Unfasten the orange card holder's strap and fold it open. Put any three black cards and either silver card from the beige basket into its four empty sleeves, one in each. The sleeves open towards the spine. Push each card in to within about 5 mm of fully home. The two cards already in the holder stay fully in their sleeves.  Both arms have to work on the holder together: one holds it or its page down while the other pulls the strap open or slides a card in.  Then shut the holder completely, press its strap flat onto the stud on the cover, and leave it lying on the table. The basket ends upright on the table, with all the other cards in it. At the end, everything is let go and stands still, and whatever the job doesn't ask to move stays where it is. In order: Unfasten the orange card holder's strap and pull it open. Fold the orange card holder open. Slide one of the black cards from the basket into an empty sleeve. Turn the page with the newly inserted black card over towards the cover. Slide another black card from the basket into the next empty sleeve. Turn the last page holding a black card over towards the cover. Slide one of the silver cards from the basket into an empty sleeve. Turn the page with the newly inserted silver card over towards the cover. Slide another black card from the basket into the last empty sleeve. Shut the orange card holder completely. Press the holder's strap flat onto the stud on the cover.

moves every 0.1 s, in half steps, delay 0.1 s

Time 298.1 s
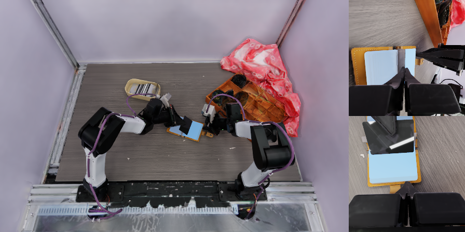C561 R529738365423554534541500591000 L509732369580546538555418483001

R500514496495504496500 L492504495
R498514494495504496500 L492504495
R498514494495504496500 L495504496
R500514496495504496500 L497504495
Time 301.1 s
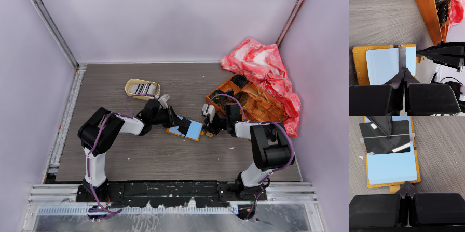C561 R529738365424554536542500591000 L507733369581545538554418483000

R502512492495500496500
R502512492495500496500
R502512492495500496500 L498502501499498503500
R502512492495500496500 L501504502499496503500
R502512492495500496500 L504506500500496500500
R502512492495500496500 L508506497498496497500
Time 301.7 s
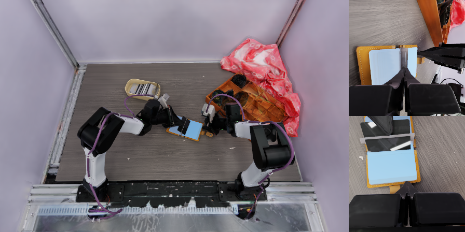C561 R529738365424554536542500591000 L506733369580545539555418483000

R502512492495500496500 L512506497497498495500
R502512492495500496500 L516506492496500491500
R502512492495500496500 L520506487497502488500
R502512492495500496500 L523506485496506486500
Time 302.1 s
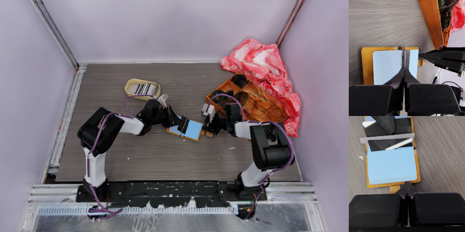C561 R529738365424554536542500591000 L506734371578546542555418487000

R502512492495500496500 L525504486499506487500
R502512492495500496500 L524502489500508488500
R502512492495500496500 L524502489501508490500
R502512492495500496500 L524502489501508490500
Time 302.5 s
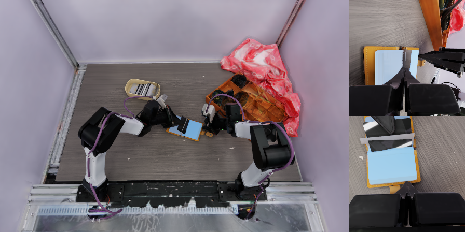C561 R529738366424554536542500591000 L506734371579545542554417489000

R502512492495500496500 L524502489501508490500
R502512492495500496500 L524502489501508490500
R502512492495500496500 L521500489502508492500
R502512492495500496500 L521500489503508493500
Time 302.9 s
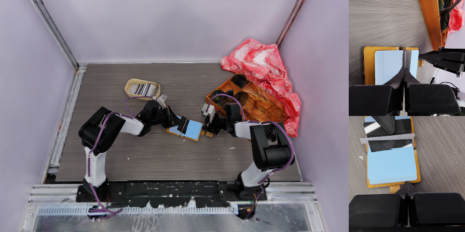C561 R529738366424554536542500591000 L506734371579545542553416489000

R502512492495500496500 L521500489503508493500
R502512492495500496500 L521500489503508493500
R502512492495500496500 L521500489503508493500
R502512492495500496500 L521500489503508493500
R502512492495500496500 L521500489503506493500
R502512492495500496500 L513496491503506493500
R502512492495500496500 L507492493503508493500
R502512492495500496500 L506482494503508493500
R502512492495500496500 L504474495503506493500
R502512492495500496500 L505464492503508493500
R502512492495500496500 L503456493503508493500
R502512492495500496500 L503456493503508493500
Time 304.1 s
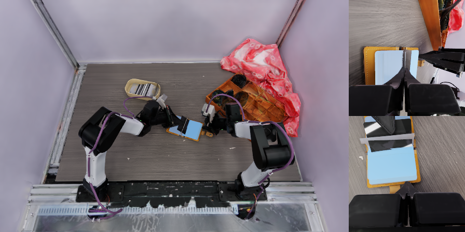C561 R529738366424554536542500591000 L506734371579545542553416489000

R502512492495500496500 L506458494503508493500
R502512492495500496500 L508456495506508491500
R502512492495500496500 L509456496508508490500
R502512492495500496500 L511456498508508490500
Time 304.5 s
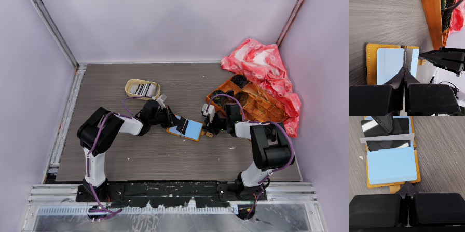C561 R529738366424554536542500591000 L505734370578547541554417491000

R502512492495500496500 L511458498508508490500
R502512492495500496500 L511458498508508490500
R502512492495500496500 L512462500508508490500
R502512492495500496500 L510474501507506493500
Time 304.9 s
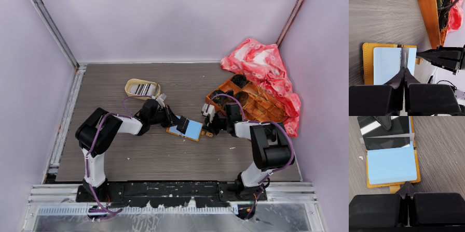C561 R529738366424554536542500591000 L505731370580545540552416489001

R502512492495500496500 L508486502504504495500
R502512492495500496500 L507492503
R502512492495500496500 L506492506
R502512492495500496500 L504494507
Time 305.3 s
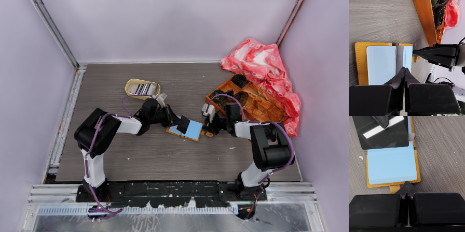C561 R529738366424554536542500591000 L506730369582543538551415488001

R502512492495500496500 L504494507
R502512492495500496500 L503496505
R502512492495500496500 L502500503
R502512492495500496500
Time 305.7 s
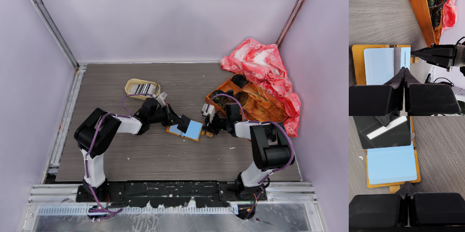C561 R529738366424554536542500591000 L506728370582542539550414486001

R502512492495500496500 L500504500
R502512492495500496500 L500506500
R502512492495500496500 L500506500
R502512492495500496500 L500506500
R502512492495500496500 L500506500
R502512492495500496500 L500506500
R502512492495500496500 L499506498
R502512492495500496500 L499506498
R502512492495500496500 L497506499
R502512492495500496500 L498514501
R502512492495500496500 L498520501500498500500
R502512492495500496500 L498522501
R502512492495500496500 L498526501
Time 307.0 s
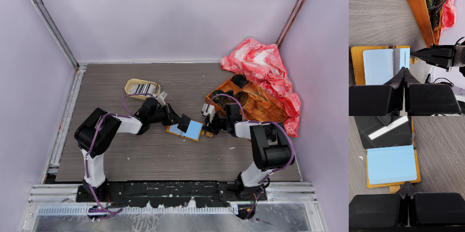C561 R529738366424554536542500591000 L507729370582541540549414486001

R502512492495500496500 L497528499
R502512492495500496500 L496526498
R502512492495500496500 L495526496
R502512492495500496500 L495526496
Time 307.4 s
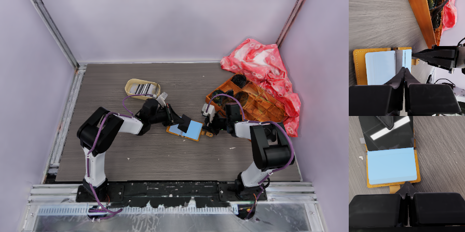C561 R529738366424554536542500591000 L507730371583540540549414485001

R502512492495500496500 L494526494
R502512492495500496500 L494526494
R502512492495500496500 L493524493
R502512492495500496500 L493522493
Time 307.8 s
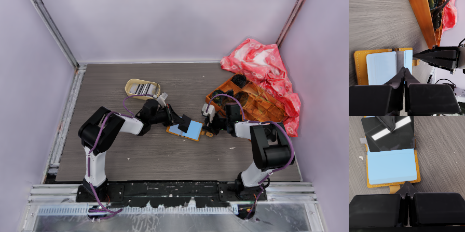C561 R529738366424554536542500591000 L507731371583540540549414484001

R502512492495500496500 L493522493
R502512492495500496500 L492522491
R502512492495500496500 L493522493
R502512492495500496500 L494514494
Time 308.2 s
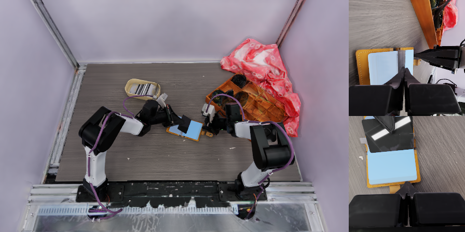C561 R529738366424554536542500591000 L506733370582541540549414486001

R502512492495500496500 L497504499
R502512492495500496500
R502512492495500496500
R502512492495500496500
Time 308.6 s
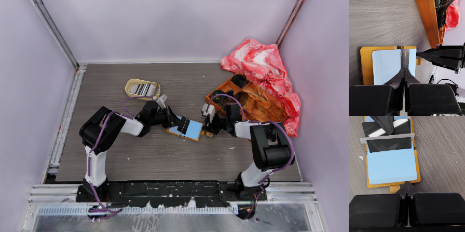C561 R529738366424554536542500591000 L506734370582541540550414486001

R502512492495500496500
R502512492495500496500
R502512492495500496500
R502512492495500496500 L503500498
R502512492495500496500 L505500497499500498500
R502512492495500496500 L508500497
R502512492495500496500 L508500497500500496500
R502512492495500496500 L509500499
R502512492495500496500 L508502497
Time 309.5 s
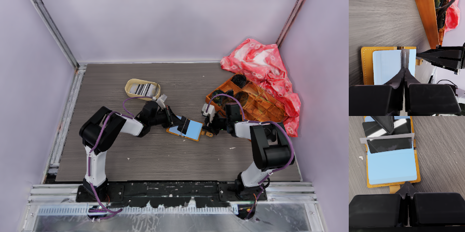C561 R529738366424554536542500591000 L506734370582540541549414487001

R502512492495500496500 L508502497
R502512492495500496500 L507500496
R502512492495500496500 L507500496
R502512492495500496500 L507502496
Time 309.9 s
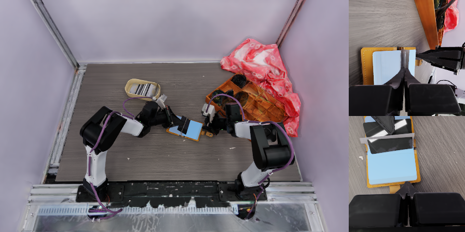C561 R529738366424554536542500591000 L506734370582540541549414487001

R502512492495500496500 L507502496
R502512492495500496500 L507502496
R502512492495500496500 L503500498
R502512492495500496500
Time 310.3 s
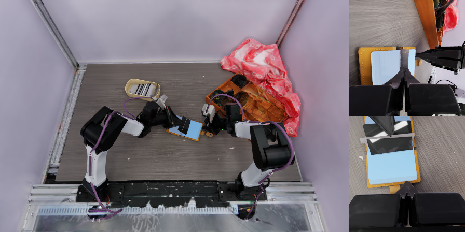C561 R529738366424554536542500591000 L507734370582540541548413487001

R502512492495500496500
R502512492495500496500
R502512492495500496500
R502512492495500496500
R502512492495500496500
R502512492495500496500 L503500498499502498500
R502512492495500496500 L505502497498502497500
R502512492495500496500 L508502495497502495500
R502512492495500496500 L510502493496502493500
R502512492495500496500 L512502492495504492500
R502512492495500496500 L513504491495502492500
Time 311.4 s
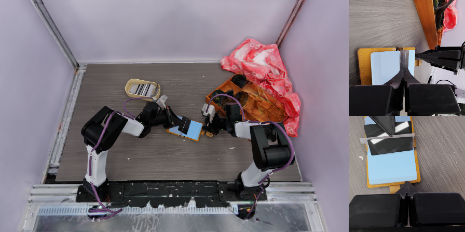C561 R529738366424554536542500591000 L507734370583539541547413487000

R502512492495500496500 L513504491495502492500
R502512492495500496500 L511502491497502495500
R502512492495500496500 L506502494
R502512492495500496500 L501502494
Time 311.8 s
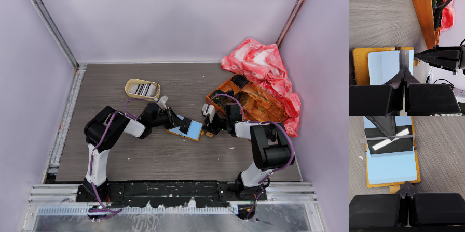C561 R529738366424554536542500591000 L509734370584536540544411488001

R503512491495500496500 L501502494
R502512492495500496500 L501502494
R502512492495500496500 L500502496
R502512492495500496500 L500502496
R502512492495500496500
R502512492495500496500
R502512492495500496500
R502512492495500496500
R502512492495500496500
R502512492495500496500 L502502496499502498500
R502512492495500496500 L506502494498502497500
R503512491495500496500 L510502493497502495500
R503512491495500496500 L515502493496502493500
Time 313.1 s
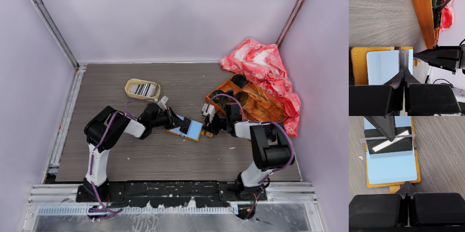C561 R529738366424554536542500591000 L509734369585535539543410488000

R503512491495500496500 L516502492497502495500
R502512492495500496500 L518502491497500495500
R503512491495500496500 L521502491
R503512491495500496500 L521502491498502494500
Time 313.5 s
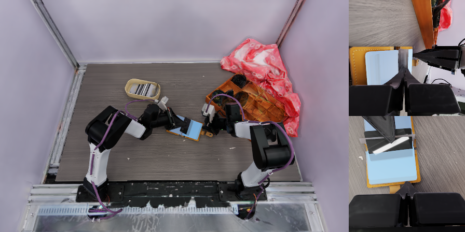C561 R529738366424554536542500591000 L510734369585534539541410489000

R503512491495500496500 L521502491
R503512491495500496500 L521502491
R502512492495500496500 L521500491
R503512491495500496500 L521500491
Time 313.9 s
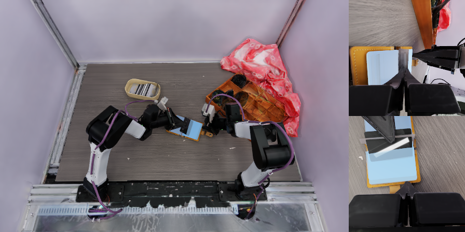C561 R529738366424554536542500591000 L510735369586533540540409490000

R503512491495500496500 L521500491
R503512491495500496500 L521500491
R503512491495500496500 L521500491
R503512491495500496500 L521500491
R503512491495500496500 L521500491
R502512492495500496500 L521500491
R502512492495500496500 L521500491
R503512491495500496500 L521500491
R503512491495500496500 L521500491
R503512491495500496500 L516500495498504497500
R503512491495500496500 L512500497497506492500
R503512491495500496500 L514500496495506489500
R503512491495500496500 L516500495496504486500
R502512492495500496500 L517498496496504486500
